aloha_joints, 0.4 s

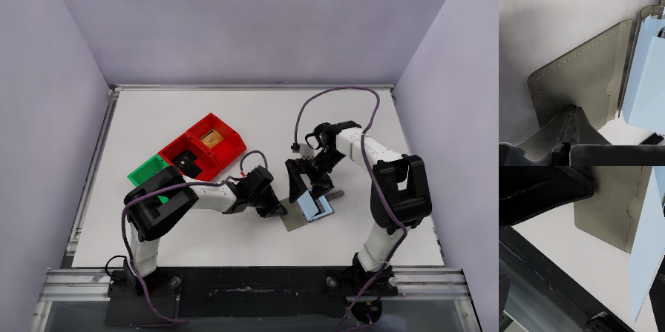R joints 14 103 72 -64 -33 -8, 233 -150 87, -22 51 -83, 30 -77 -56, 86. L joints -54 112 55 8 10 -80, 222 -98 13, 25 -62 -74, 28 -68 67, 0. Camera -166 12 948, 51 0 -86, 0 -100 0
[-0.937, 1.953, 0.966, 0.138, 0.170, -1.388, 0.00, 0.253, 1.803, 1.256, -1.120, -0.584, -0.143, 1.00]

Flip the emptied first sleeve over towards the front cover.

[-0.913, 1.748, 0.765, 0.223, 0.207, -1.389, 0.14, 0.276, 1.797, 1.243, -1.094, -0.583, -0.116, 1.00]
